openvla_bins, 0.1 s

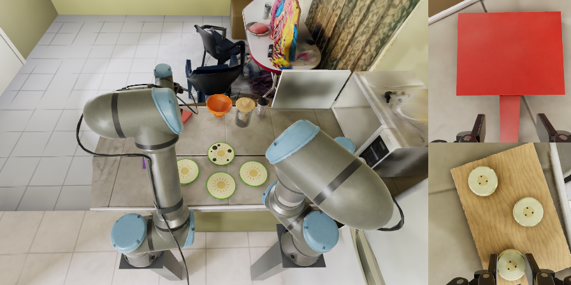R 488 191 1052, 16 59 79, -16 81 -57, 32. L -222 -123 1222, -1 56 83, 92 33 -21, 56. Camera 997, 1 -57 -82

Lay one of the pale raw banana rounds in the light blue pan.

128 126 125 128 128 128 92 128 128 128 128 128 128 164
